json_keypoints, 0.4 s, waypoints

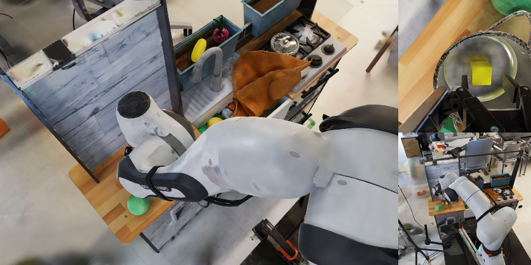R 688 229 53, 1 0 -100, 72 70 1, 53. Camera 345 360 944, 34 -30 -89, -67 -74 0
{"arm": {"points": [687.3, 229.3, 173.4, 662.2, 204.0, 53.1, 714.8, 254.9, 53.7]}}

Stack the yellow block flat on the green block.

{"arm": {"points": [685.1, 228.9, 153.1, 659.0, 203.0, 33.1, 711.4, 253.8, 33.0]}}
